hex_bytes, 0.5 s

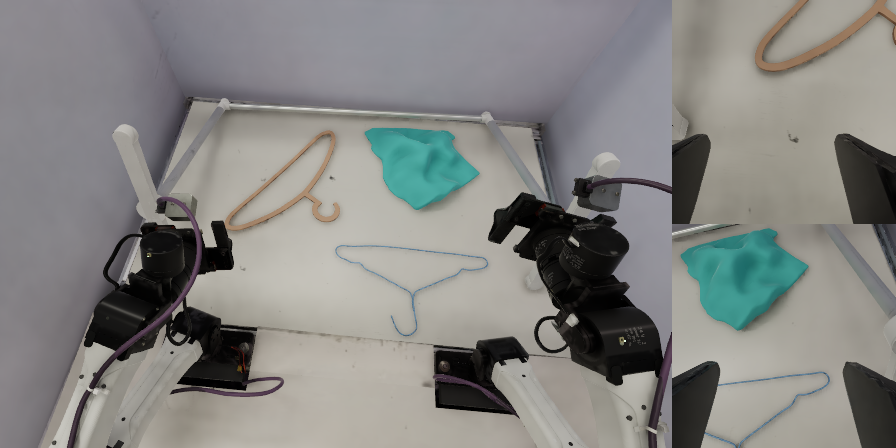R 345 541 294, 17 33 93, 97 12 -22, 86. L -253 665 303, 2 51 86, 100 -6 1, 86. Camera 856, 2 89 46, 100 -2 0

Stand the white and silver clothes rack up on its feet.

8B4865AED5BA5A354E025A3176591DA765B39E2038
